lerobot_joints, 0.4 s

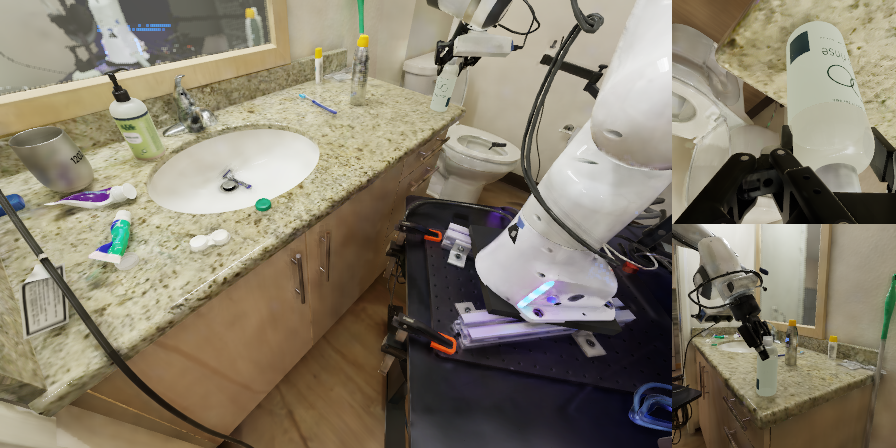R joints -39 17 -37 -130 43 171 -34, 98 -633 114, 7 -49 -87, 99 15 -1, 55. Camera 301 341 369, 9 -69 -71, -99 -17 4
{"j1.pos": -39.5, "j2.pos": 17.0, "j3.pos": -37.3, "j4.pos": -130.4, "j5.pos": 43.0, "j6.pos": 171.3, "j7.pos": -33.7, "grip.pos": 62}

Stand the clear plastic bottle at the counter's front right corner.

{"j1.pos": -41.2, "j2.pos": 17.3, "j3.pos": -35.2, "j4.pos": -129.7, "j5.pos": 45.8, "j6.pos": 171.5, "j7.pos": -36.9, "grip.pos": 18}
